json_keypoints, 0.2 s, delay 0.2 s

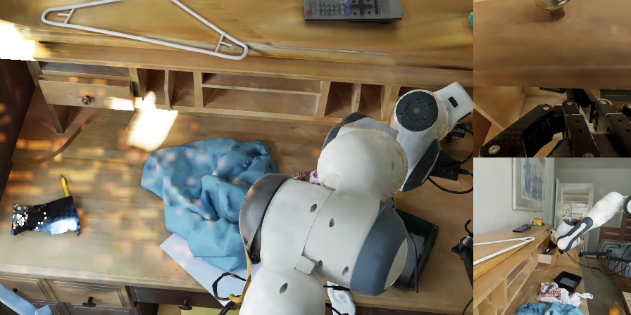R 735 -220 199, 54 -25 -80, 12 97 -22, 10. Camera -188 -26 1352, 54 14 -83, 26 -97 0
{"arm": {"points": [670.0, -190.1, 295.4, 733.6, -234.5, 202.6, 737.1, -205.8, 196.1]}}

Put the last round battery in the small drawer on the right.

{"arm": {"points": [666.8, -190.0, 296.0, 730.8, -229.5, 202.0, 733.1, -210.2, 197.6]}}
